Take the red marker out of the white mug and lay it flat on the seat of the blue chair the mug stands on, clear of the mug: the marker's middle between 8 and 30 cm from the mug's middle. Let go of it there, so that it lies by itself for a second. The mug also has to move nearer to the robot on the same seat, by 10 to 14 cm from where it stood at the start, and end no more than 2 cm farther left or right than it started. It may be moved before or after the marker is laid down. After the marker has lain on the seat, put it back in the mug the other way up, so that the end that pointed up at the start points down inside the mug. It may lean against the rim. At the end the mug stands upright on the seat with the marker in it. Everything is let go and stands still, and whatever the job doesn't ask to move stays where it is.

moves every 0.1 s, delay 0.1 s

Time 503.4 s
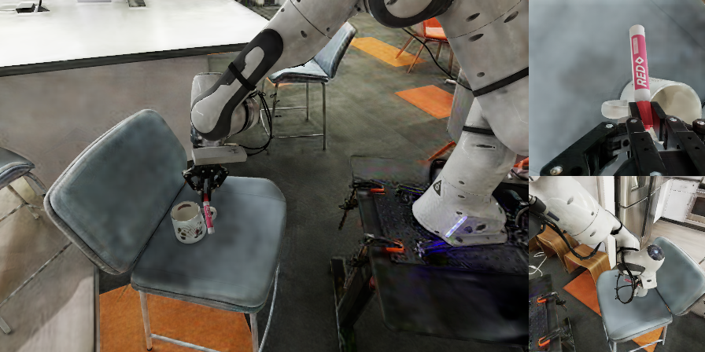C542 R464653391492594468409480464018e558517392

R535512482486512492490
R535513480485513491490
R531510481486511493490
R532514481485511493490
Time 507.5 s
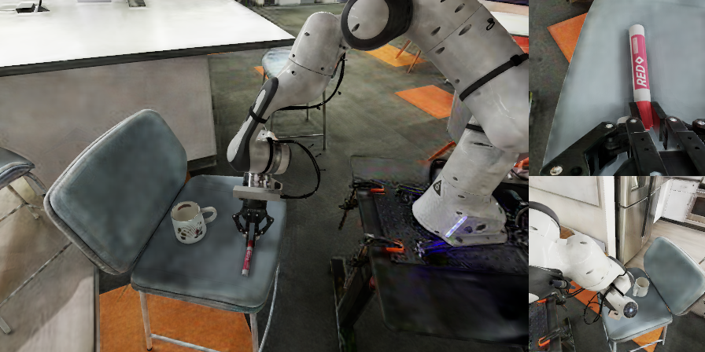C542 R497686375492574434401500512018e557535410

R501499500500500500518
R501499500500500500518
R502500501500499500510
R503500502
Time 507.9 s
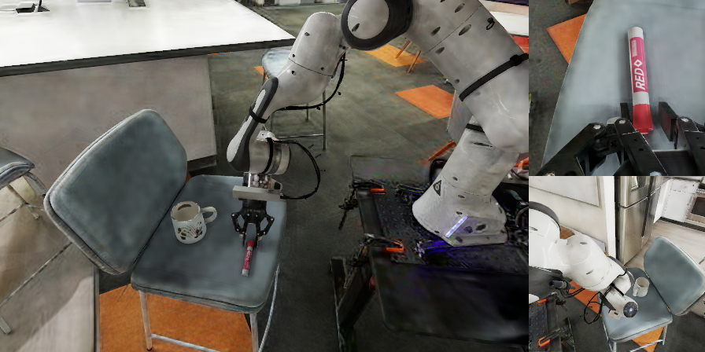C542 R496686374492574433401500512035e557535410

R502500502
R502499502
R502499502
R502499502
R502499502
R502499502
R501491505
R501483508
R493464514505501497500
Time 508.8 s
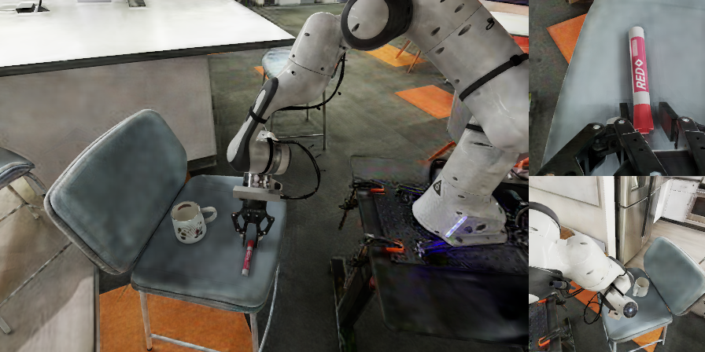C542 R496686374492574433401499512036e558534409

R485446518510501496500
R476436515518503492500
R471433509524504489500
R466438503528505487504
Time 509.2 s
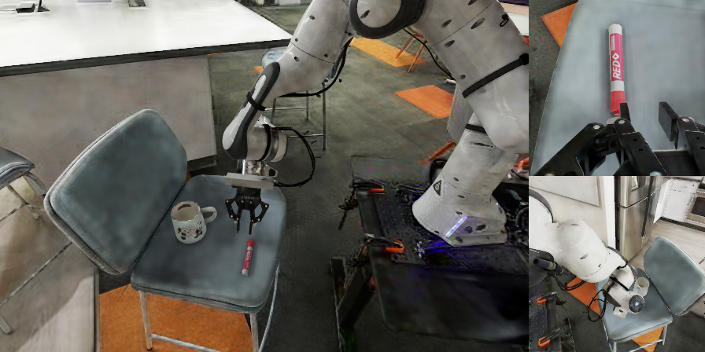C542 R490676382492581442401500513036e559526404

R463446501530506487500
R459457502530507488505
R454466506530507489500
R454477507526507489500
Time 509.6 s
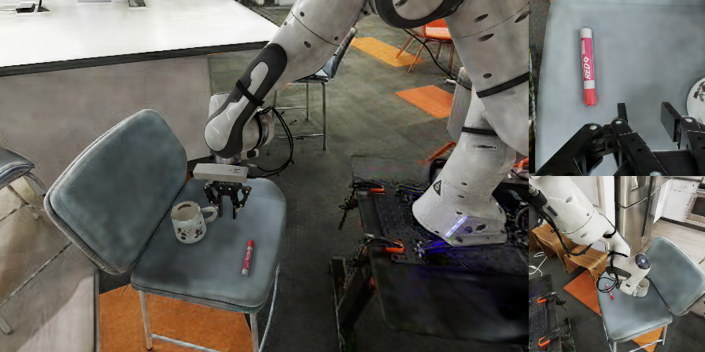C542 R478660383501595469402507517041e558515384

R453485508524507490500
R455495508518506492500
R456502508514505494500
R463507506509504496500
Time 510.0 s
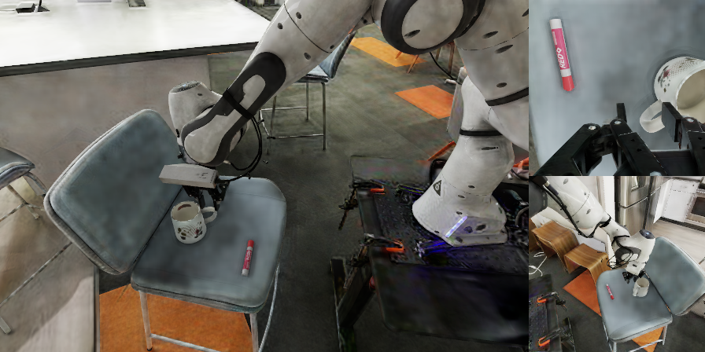C542 R466653385508599490403510523042e555518372

R469509505505504497500
R478507503503503498500
R484505501502502498500
R489503499502502498500
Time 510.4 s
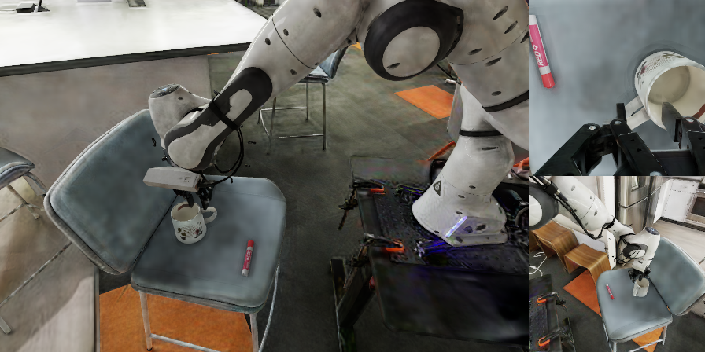C542 R458655387509599495404510525042e551525370

R493501497501502499500
R495500497
R496500497501503499500
R497500497501503499500
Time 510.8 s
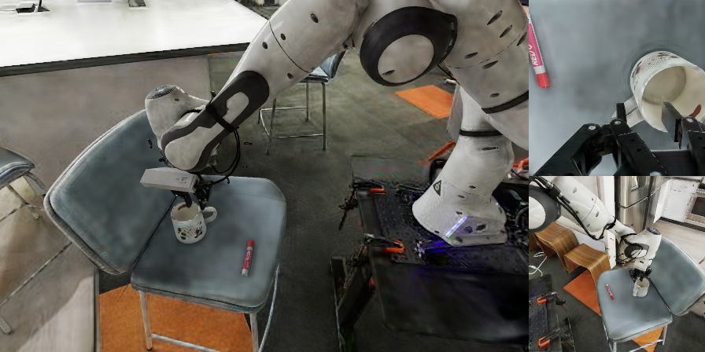C542 R457655387510599496404510525042e550527370

R497500497
R498501497
R499501497
R500501497
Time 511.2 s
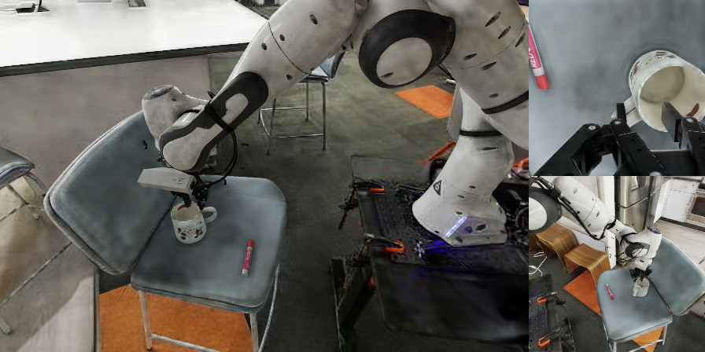C542 R456655387510599496404511527042e550528370

hold
hold
hold
hold
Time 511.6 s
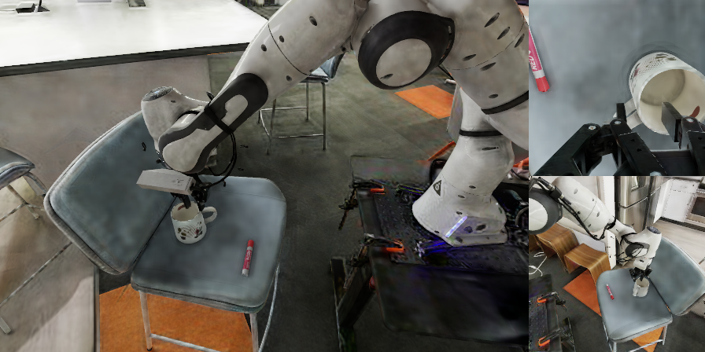C542 R456656387510599496405511528042e550528370

R501505500
R502511500
R503523500
R503534500500500502500
R501535500
R499532500500500503500
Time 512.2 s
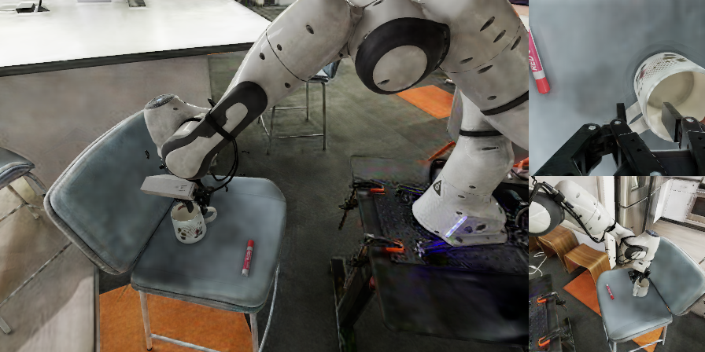C542 R458661386512599497405512527042e549531370

R497522500
R495513500499500503500
R493506500499500503486
R493502501499500503486
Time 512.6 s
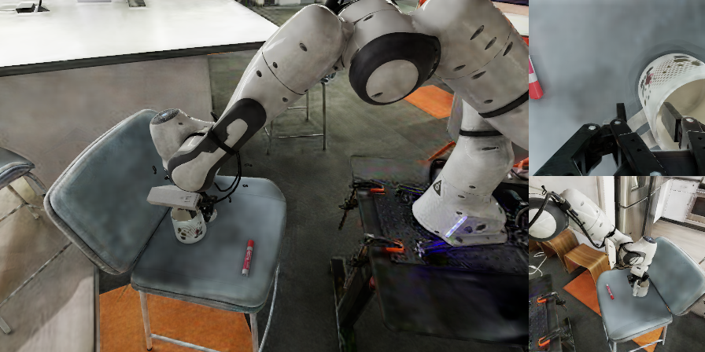C542 R459668386512599497404512527040e548535370

R494501501499500503461
R495502501499500503472
R495502500499500503472
R497502500499500502482
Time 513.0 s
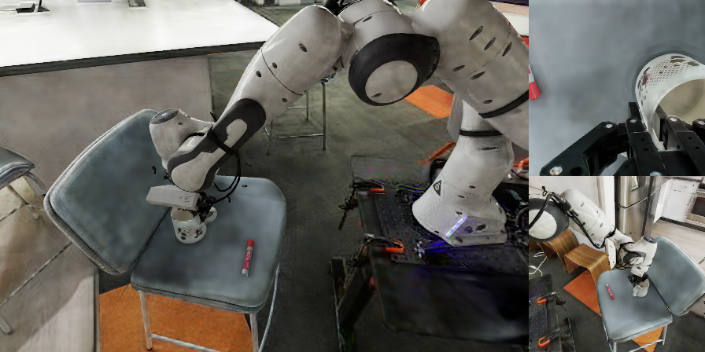C542 R458668386511599498404511527013e547535370

R499502499499500501492
R500502499499500501493
R500502499499500501493
R500502499499499501493
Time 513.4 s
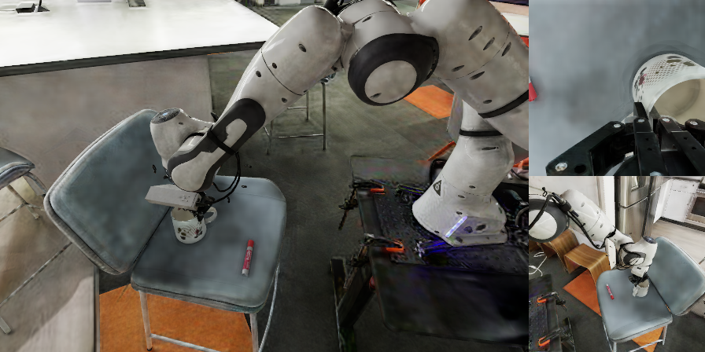C542 R457668387510599497405510528007e547535370

hold
hold
hold
hold
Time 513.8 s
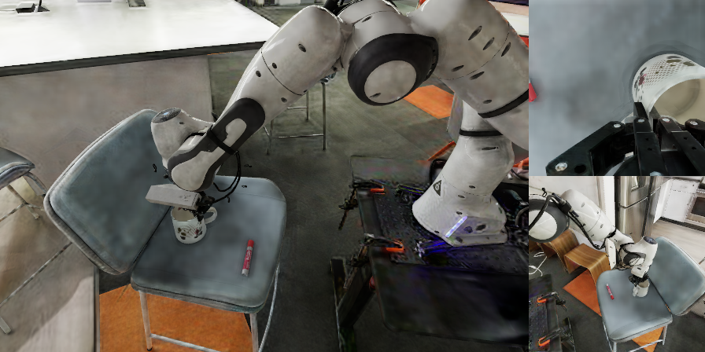C542 R457668387509599497405510528007e548535370

R501494499
R502488498
R512474497
R523461496
R537458494
R549457492500500501493
R557461492500500502493
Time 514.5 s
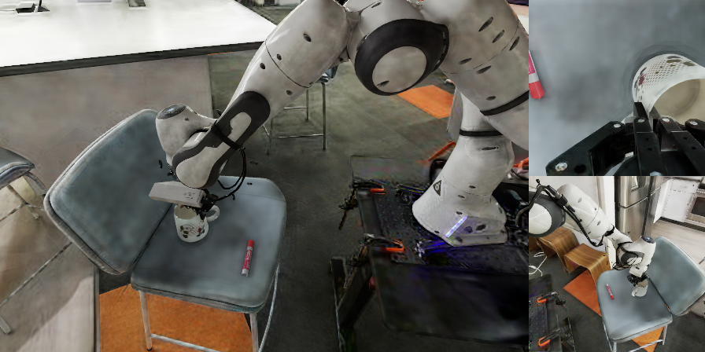C542 R461665386508600496404509527007e550529370

R549468493
R552474494
R552478494501499501493
R548481495
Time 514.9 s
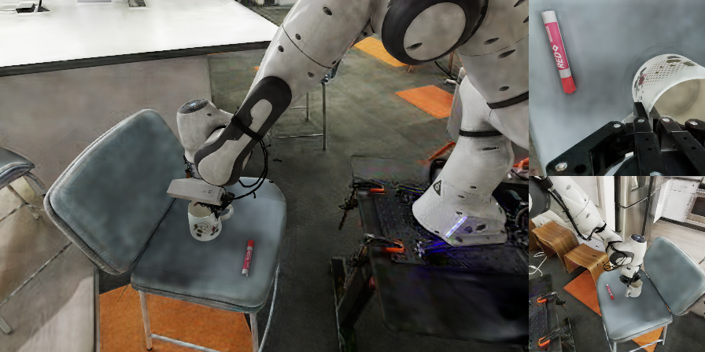C542 R473661384507600496404507528007e555518368

R542489495
R533494496
R525497497
R516499498
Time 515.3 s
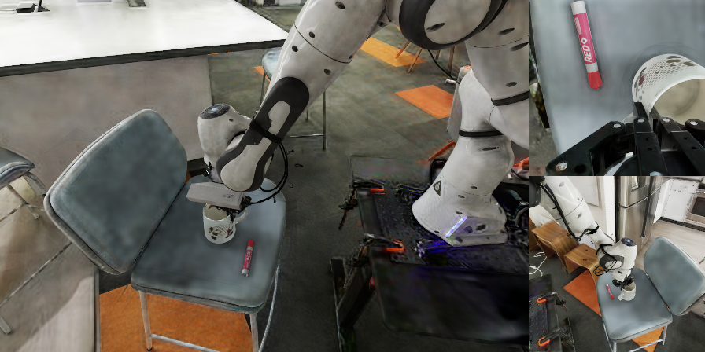C542 R483663383506600497404507527007e558514367

R510498498
R504498499
R501498499
R500497500
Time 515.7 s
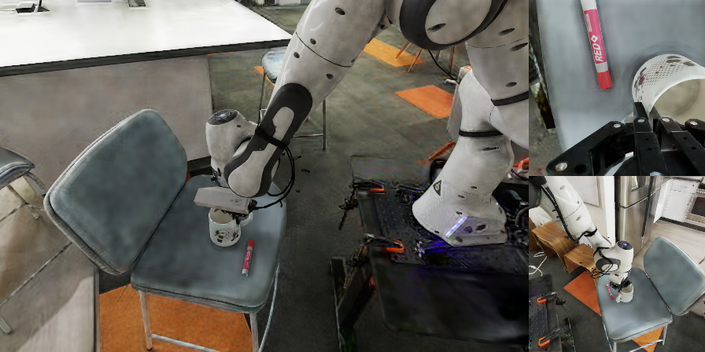C542 R487666383506600497404507527007e558514367

R500497500
R499498501
R499499501
R499499501
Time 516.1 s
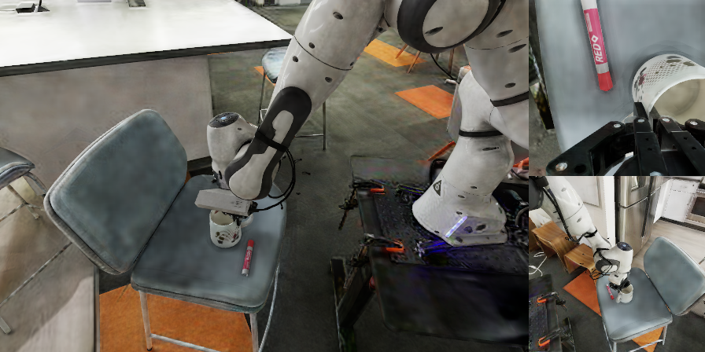C542 R487668383506600497404507527007e557515367

R499500501
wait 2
R499499501
R499498501
R499498500
R499498500
R499498500
R499498500
R499498500
R499498500
R499498500
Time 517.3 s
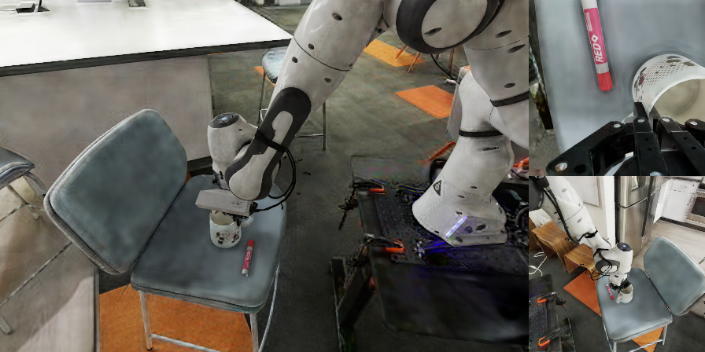C542 R487668383506600497404506527007e557515367

R499498500
R499498500
R499498500
R499498500
R499498500
R499498500
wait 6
R501499500500500500539
R501499500500500500539
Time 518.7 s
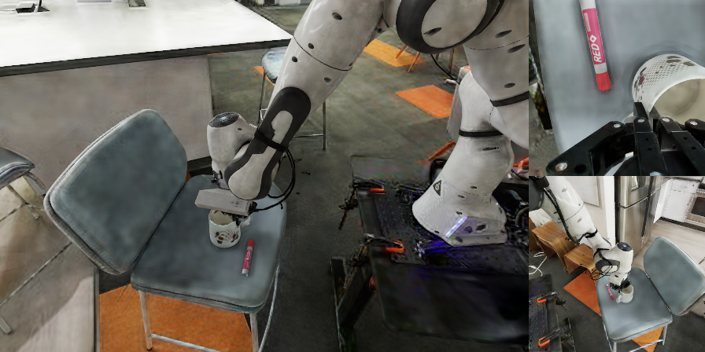C542 R486668383506600497404506527008e557515367

R501500500500500500537
R503502500500500499527
R505503500500500499518
R505504500500500499508
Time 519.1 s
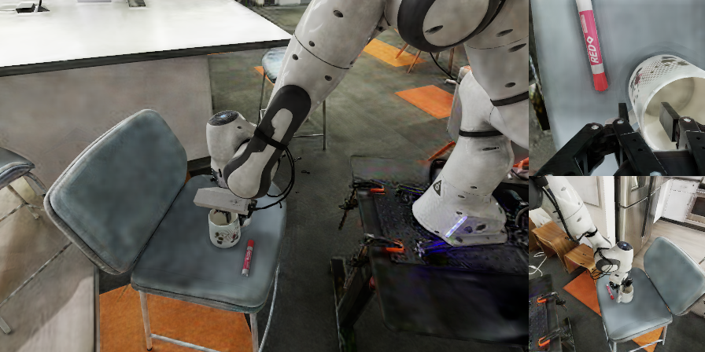C542 R485667383505600497404505527042e557514367

R505504500
R504503500
R503503500
R501502500
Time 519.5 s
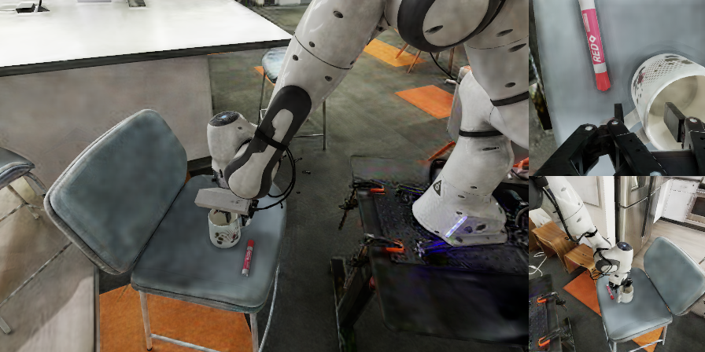C542 R486667383505600497404506527046e557514367

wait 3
R500494499
R500487499
R501471490
R504455480
R509461462508498499500
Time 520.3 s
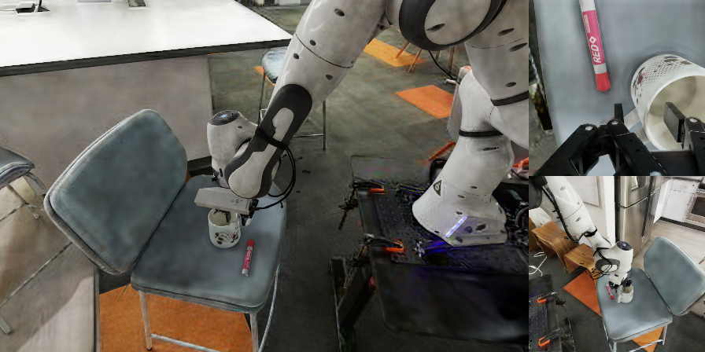C542 R486665382505600497404505526046e558513366

R515472448516496498500
R519492440523495497500
R519508438527494497500
R516519449528494498500
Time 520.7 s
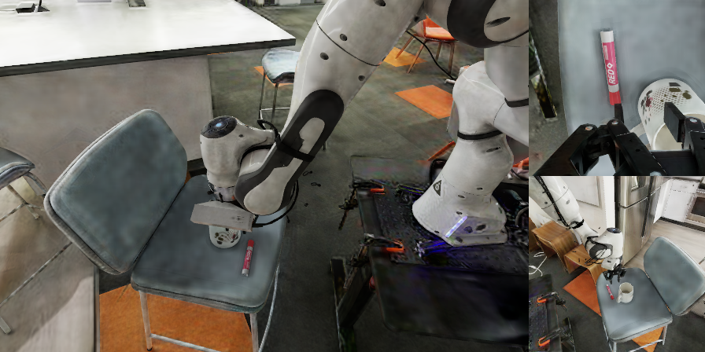C542 R488659366506599510402504521046e564509353

R509524462527495499500
R501527475524496500500
R495526484522497501500
R490524492517498502500
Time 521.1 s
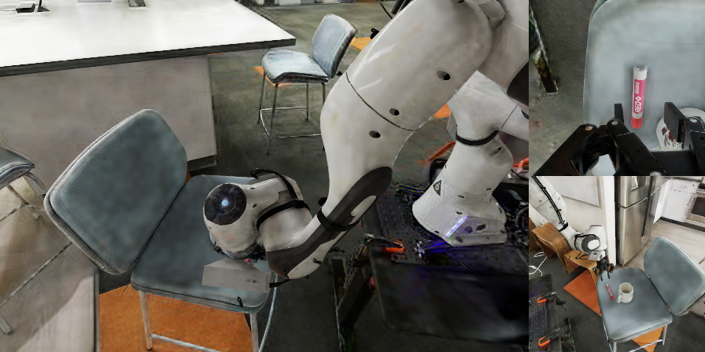C542 R495666351508594532401504514046e568516333

R489522497513499502500
R489517502509500503500
R489512505506501503500
R489505505505501503500
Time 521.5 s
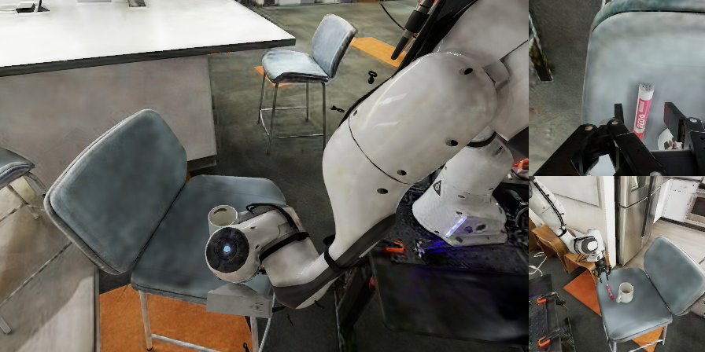C542 R496674348507591541401503511046e568525325

R489501504504501503500
R489498502503501503500
R490497501503501503500
R491496500503501503500
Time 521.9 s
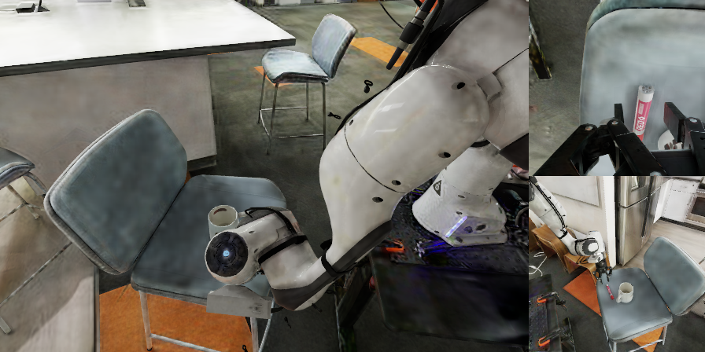C542 R495676349507590542401503511046e567527324

R491497500503501503500
R491497500503501503500
R493497500503501502500
R496498500
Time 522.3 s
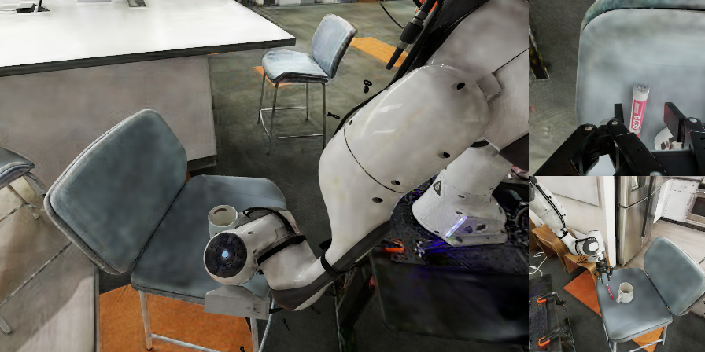C542 R494675349506590543401501512046e567527324

hold
hold
hold
hold
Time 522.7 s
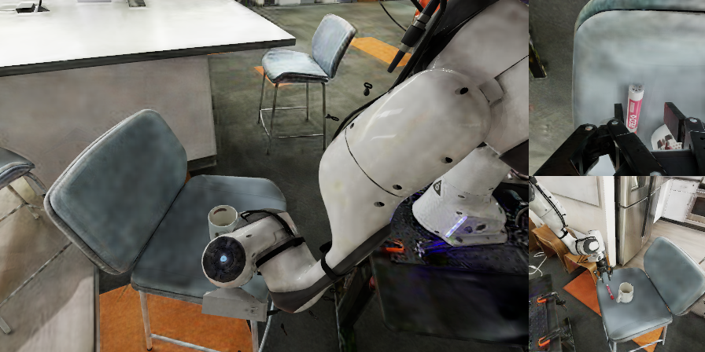C542 R493675349505589545401500512046e567528324

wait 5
R501505502
R501510504
R501519508
R501528510
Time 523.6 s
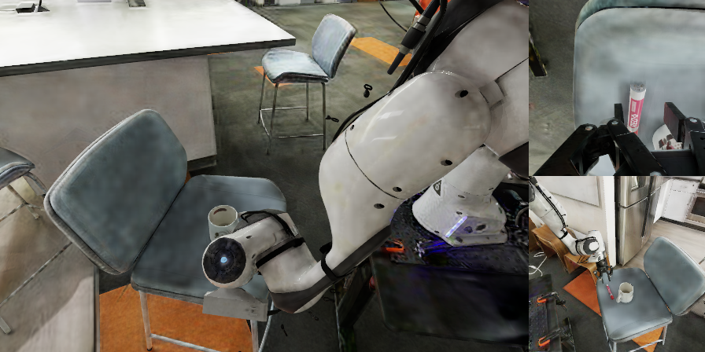C542 R494676350506589546401500513046e567529323

R499530510
R498530507
R497523503497500502500
R496517499496500502500
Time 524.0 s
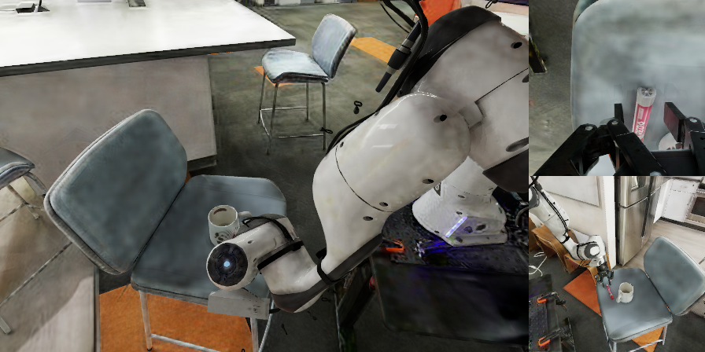C542 R495682354507588548401501512046e565534323

R496511497496500502495
R496507495496501501495
R497506495496501501489
R497506495496501501494
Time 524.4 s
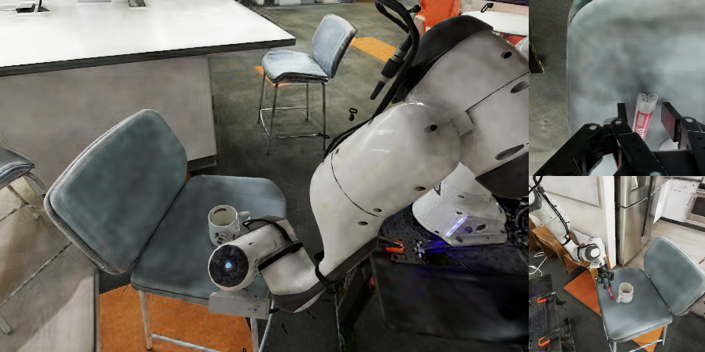C542 R494684355506588548401501512040e564536323

R498506496497501501490
R499506497497501501495
R499504498498500501466
R500503498498500500470
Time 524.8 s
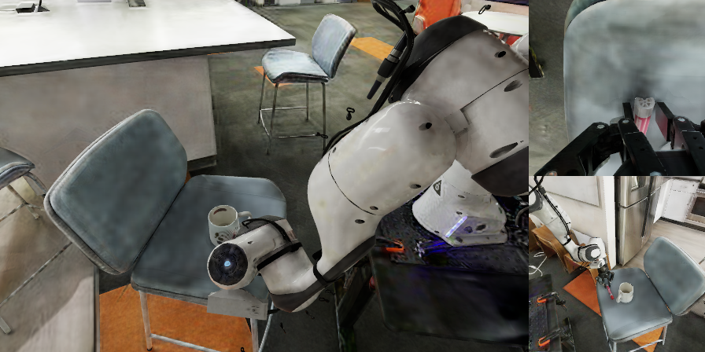C542 R494685354506589546401500512028e564536324

R501503498499499500474
R502504498499499500482
R502503498499499500482
R502503499499499500482
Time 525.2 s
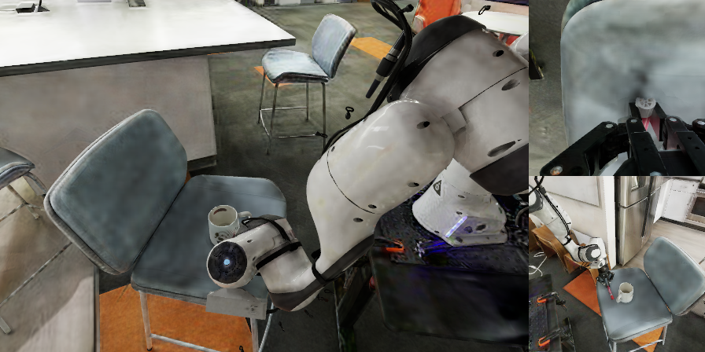C542 R493685354506589545401500513018e564535324

R502503499
R502503499
R502503499
R502503499
R503496499
R503490498
R503473499495499500490
R504456499490499501490
R504440501483499501490
R507430504477500501490
R510426508473500500490
